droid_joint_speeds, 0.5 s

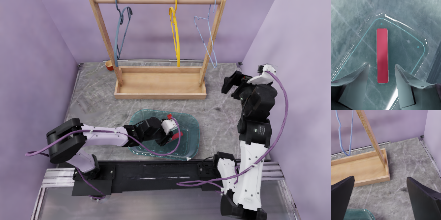R joints -13 40 64 -31 -6 13, 253 -331 393, 99 -10 -11, -13 -97 -22, 87. L joints -66 88 42 11 0 0, 163 -62 82, 33 -74 -58, -92 -40 0, 45. Camera -195 -33 940, 51 -2 -86, -3 -100 1

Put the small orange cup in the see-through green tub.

[0.00, 0.00, 0.00, 0.00, 0.00, 0.00, 0.00, 0.33, -0.46, 0.12, -0.56, 0.20, 0.13, 0.08]
